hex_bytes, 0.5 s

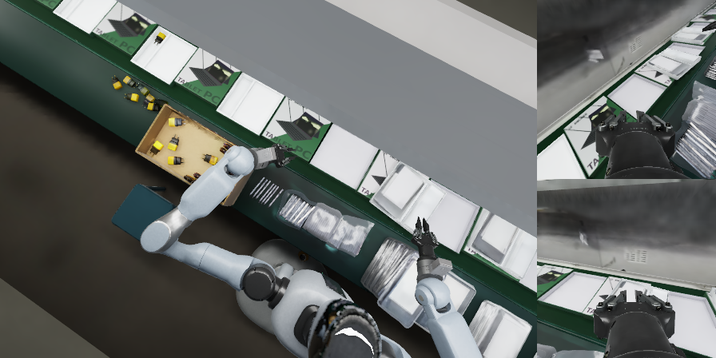R 607 1105 55, 22 48 85, 97 1 -26, 18. L 110 1086 320, 69 66 28, 21 19 -96, 23. Camera 1368, 0 98 19, 100 0 0

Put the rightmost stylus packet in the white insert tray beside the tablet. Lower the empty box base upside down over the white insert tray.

7094988C58356BE82CD3F81B8DD9FB70F69C94AC96
